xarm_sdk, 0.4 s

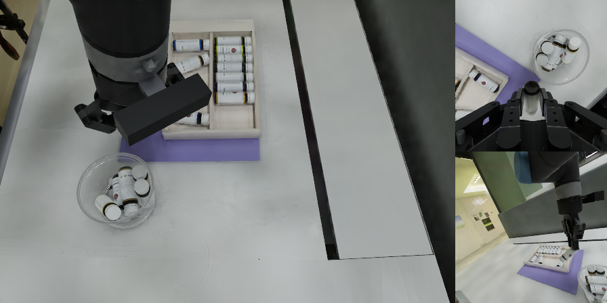R 524 -191 168, -20 11 -97, -83 -54 11, 22. Camera 636 -449 566, 3 45 -89, 100 -6 0
arm.set_servo_cartesian([523.9, -191.1, 168.2, 173.6, 11.7, -58.1])
arm.set_gripper_position(216)

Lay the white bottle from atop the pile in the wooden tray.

arm.set_servo_cartesian([576.4, -85.7, 114.4, 179.9, 34.2, -73.8])
arm.set_gripper_position(0)
